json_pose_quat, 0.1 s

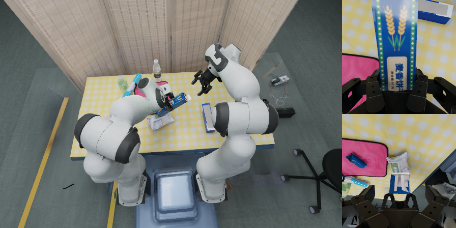R 482 -171 290, -20 59 -78, -95 -32 0, 85. L 427 -7 192, 13 -41 -90, -95 -32 1, 47. Camera -195 2 1211, 48 -1 -88, -3 -100 -1
{"right": {"position": [0.482, -0.171, 0.290], "rotation": [0.191, -0.766, 0.552, 0.269], "gripper": 0.085}, "left": {"position": [0.427, -0.007, 0.192], "rotation": [0.133, 0.791, -0.570, 0.177], "gripper": 0.047}}

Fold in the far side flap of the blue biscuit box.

{"right": {"position": [0.483, -0.187, 0.289], "rotation": [0.193, -0.761, 0.558, 0.268]}, "left": {"position": [0.427, -0.007, 0.191], "gripper": 0.007}}
